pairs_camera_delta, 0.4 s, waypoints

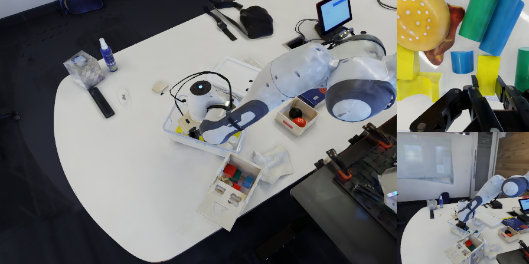R 14 41 1098, 2 53 85, 97 18 -13, 29. Camera 968, -1 -53 -85

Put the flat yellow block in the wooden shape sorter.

position x=+3 y=-60 z=-111 rotation rx=+0.0 ry=+0.5 rz=+0.5 grip=-29
